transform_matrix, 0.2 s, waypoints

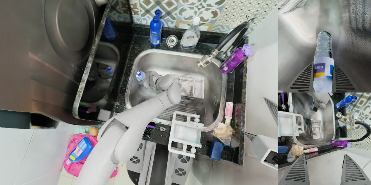R 462 -239 532, 57 3 -82, 82 -6 57, 119. L 663 212 157, 33 52 -79, -90 42 -10, 59. Camera 354 65 1027, 23 16 -96, 22 -97 -11
right matrix: 0.033 0.819 0.573 0.462 0.997 -0.065 0.035 -0.239 0.066 0.570 -0.819 0.532; gripper: 0.119
left matrix: -0.274 -0.904 0.328 0.663 -0.743 0.415 0.524 0.212 -0.610 -0.100 -0.786 0.157; gripper: 0.059

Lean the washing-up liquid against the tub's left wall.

left matrix: -0.273 -0.905 0.325 0.661 -0.744 0.413 0.525 0.217 -0.610 -0.099 -0.786 0.137; gripper: 0.018
